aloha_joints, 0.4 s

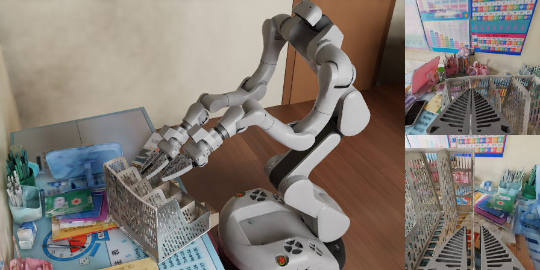R joints -38 2 -20 -92 1 -43 3, 704 17 125, 81 32 -49, 37 -93 0, 29. L joints 41 -5 1 -125 -5 66 21, 694 273 300, 90 23 -38, 25 -97 1, 0. Camera 1011 1470 1319, -29 -77 -56, -93 36 0
[0.712, -0.094, 0.011, -2.188, -0.079, 1.150, 0.368, 0.00, -0.659, 0.039, -0.344, -1.603, 0.016, -0.758, 0.048, 0.24]

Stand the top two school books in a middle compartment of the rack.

[0.835, -0.122, 0.014, -2.344, -0.070, 1.217, 0.400, 0.11, -0.790, 0.037, -0.302, -1.768, 0.038, -0.758, 0.030, 0.25]
